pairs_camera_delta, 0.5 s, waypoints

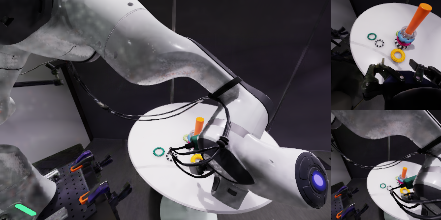R 147 204 480, -15 32 93, 95 -22 23, 88. Camera 514, -1 -88 -48

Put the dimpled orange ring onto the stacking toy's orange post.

position x=+22 y=+29 z=+27 rotation rx=+0.8 ry=+10.7 rz=+10.7
